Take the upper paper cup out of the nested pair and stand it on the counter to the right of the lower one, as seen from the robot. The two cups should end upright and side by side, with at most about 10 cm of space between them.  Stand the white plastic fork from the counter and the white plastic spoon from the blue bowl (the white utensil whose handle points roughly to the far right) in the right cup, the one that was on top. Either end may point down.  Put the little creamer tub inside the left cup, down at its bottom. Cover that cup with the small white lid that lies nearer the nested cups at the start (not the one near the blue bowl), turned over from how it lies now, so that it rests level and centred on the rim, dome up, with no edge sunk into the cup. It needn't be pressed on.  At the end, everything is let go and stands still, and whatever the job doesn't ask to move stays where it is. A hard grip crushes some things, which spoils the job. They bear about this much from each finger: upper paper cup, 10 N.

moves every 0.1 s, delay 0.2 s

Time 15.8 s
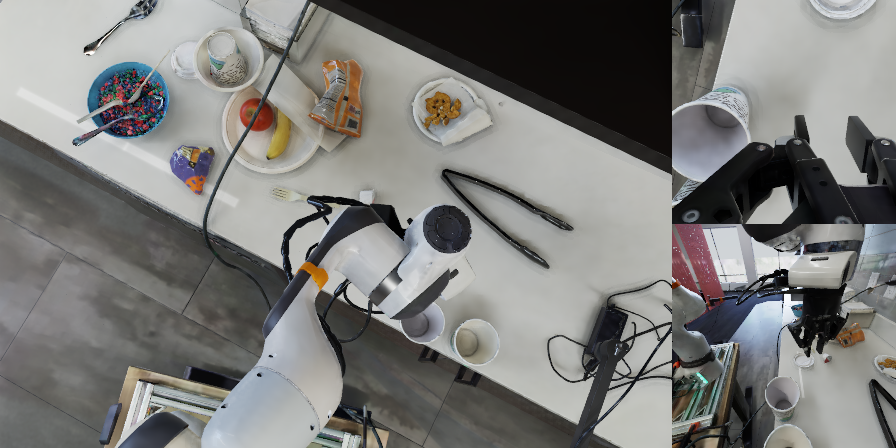C578 R534805294499600502518499598034e458703208

R434499556499504501500
R439504557499504501500
R443510558499505501500
R456523548498504501500
R467533539499504500500
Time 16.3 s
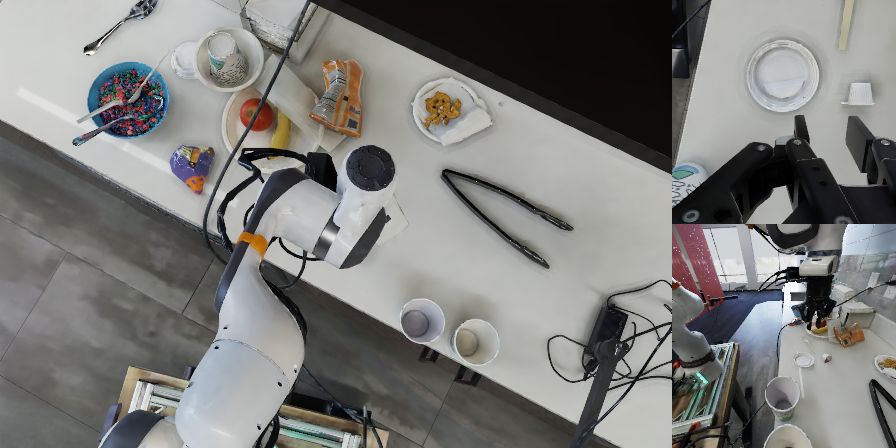C578 R511804314498600502519498598034e456704212

R481544527499504500500
R490549518499504500500
R495552511500503500500
R497554507
R496554504
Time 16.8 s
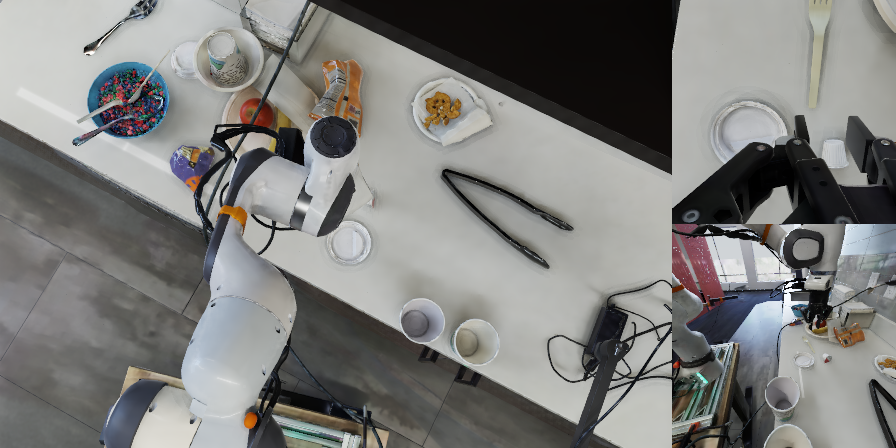C578 R497817328497600501521500598034e459706224

R494554502
R493550501
R493547501
R495532500
R496518499
